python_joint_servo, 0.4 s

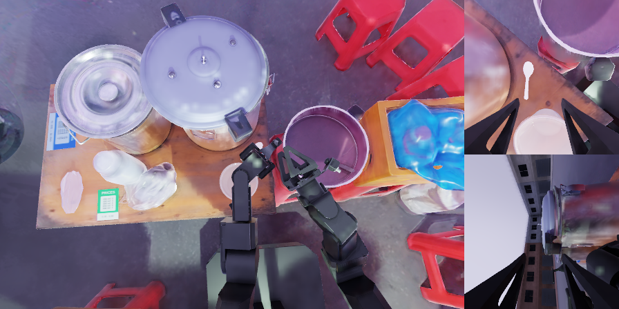R joints -34 -1 18 -118 -115 -57 -10, 511 -12 388, 89 46 4, 0 8 -100, 58. L joints 40 14 4 63 -9 -48 -83, 563 27 95, 28 -17 -94, -77 -63 -12, 70. Camera 358 131 1068, 23 -1 -97, -8 -100 -1
right.servo_j([-0.592, -0.019, 0.310, -2.061, -2.011, -0.996, -0.174])
right.gripper.move(0.058)
left.servo_j([0.704, 0.239, 0.065, 1.091, -0.157, -0.838, -1.454])
left.gripper.move(0.070)

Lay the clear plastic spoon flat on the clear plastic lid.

left.servo_j([0.840, 0.202, 0.025, 0.768, -0.115, -0.693, -1.393])
